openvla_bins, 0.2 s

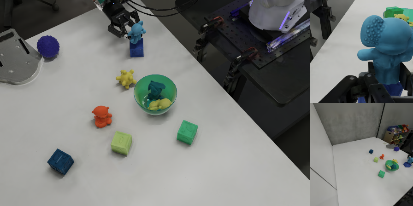R -74 -253 1258, 62 78 -9, -76 56 -35, 38. Camera 1042, 0 -51 -86

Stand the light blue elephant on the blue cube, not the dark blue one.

128 129 131 128 130 128 0
